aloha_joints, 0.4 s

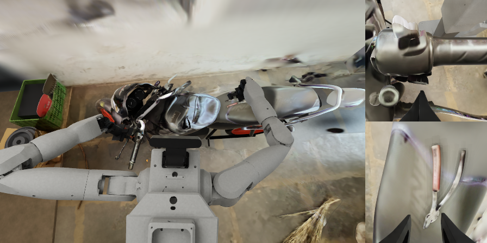R joints -64 -55 81 68 13 6 76, 646 -454 1033, -5 -4 -100, 94 33 -6, 33. L joints -2 114 -28 -133 41 4 48, 284 298 1186, -16 -48 -86, -98 17 10, 0. Camera -7 -21 2316, 34 -1 -94, 2 -100 1
[-0.039, 1.988, -0.481, -2.325, 0.711, 0.065, 0.844, 0.00, -1.123, -0.954, 1.407, 1.183, 0.227, 0.101, 1.334, 0.36]

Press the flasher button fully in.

[-0.037, 1.988, -0.485, -2.324, 0.709, 0.064, 0.826, 0.00, -1.123, -0.954, 1.407, 1.183, 0.227, 0.101, 1.334, 0.38]
